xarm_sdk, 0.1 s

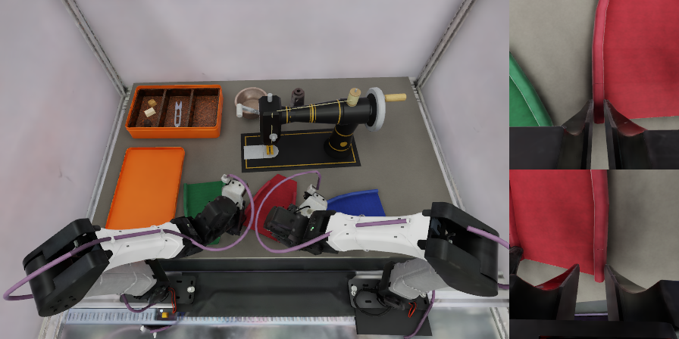R 153 -30 33, 49 14 -86, -41 -83 -37, 28. L 205 87 27, 63 -43 -64, -43 -89 17, 11. Camera -100 10 858, 49 4 -87, 2 -100 -4
right.set_servo_cartesian([153.2, -29.7, 32.9, -156.5, -20.3, -34.9])
right.set_gripper_position(257)
left.set_servo_cartesian([204.6, 86.6, 27.5, 165.3, -48.4, -14.8])
left.set_gripper_position(104)

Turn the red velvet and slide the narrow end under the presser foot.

right.set_servo_cartesian([149.5, -33.3, 23.3, -158.4, -20.3, -33.7])
right.set_gripper_position(246)
left.set_gripper_position(2)
